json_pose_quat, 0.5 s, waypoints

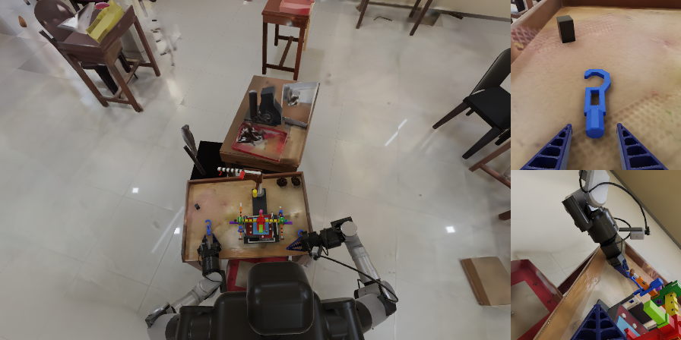R 281 -123 187, -19 95 -25, 71 31 63, 0. L 406 286 15, 94 17 -31, 18 -98 1, 40. Camera 51 19 1338, 50 -1 -87, -4 -100 -2
{"right": {"position": [0.281, -0.123, 0.187], "rotation": [0.308, -0.255, -0.750, -0.527], "gripper": 0.000}, "left": {"position": [0.406, 0.286, 0.015], "rotation": [0.051, -0.806, -0.074, -0.585], "gripper": 0.040}}

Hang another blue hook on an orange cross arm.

{"right": {"rotation": [0.307, -0.255, -0.750, -0.527]}, "left": {"position": [0.414, 0.287, 0.010], "rotation": [0.050, -0.805, -0.074, -0.586], "gripper": 0.000}}
